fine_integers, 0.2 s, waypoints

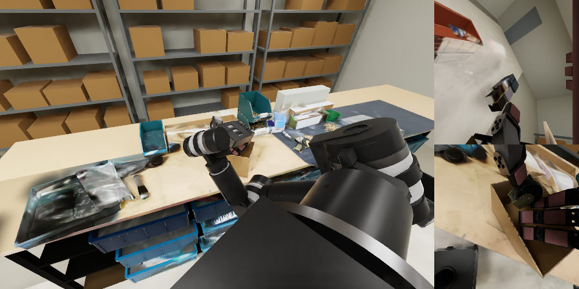R 545 -525 141, 86 -41 -29, -49 -57 -66, 34, tips -26 92 160, -18 145 171, -39 144 128, -37 163 103. L 405 480 60, 94 -1 -34, -12 -94 -32, 122, tips -34 -91 164, 70 -223 214, 65 -250 189, 62 -267 155. Base. Head -44 38. Camera 89 -40 655, 56 -55 -61, -70 -72 1
54503,-52500,14105,-19675,13518,-17441,3379,-2554,9166,15979,-1846,14497,17134,-3930,14384,12835,-3720,16304,10280,40466,48021,6037,-23894,4282,-16753,12200,-3419,-9091,16408,7022,-22310,21413,6485,-24997,18856,6172,-26708,15509,0,0,0,-7652,6632

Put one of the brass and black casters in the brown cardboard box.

54547,-52478,12882,-19681,13518,-17437,3251,-2524,9170,15974,-1848,14495,17132,-3914,14423,12867,-3708,16352,10318,40448,48039,6037,-23893,4282,-16749,12200,-3430,-9088,16410,7017,-22309,21413,6479,-24996,18856,6167,-26706,15508,1,-5,-1,-7634,6632
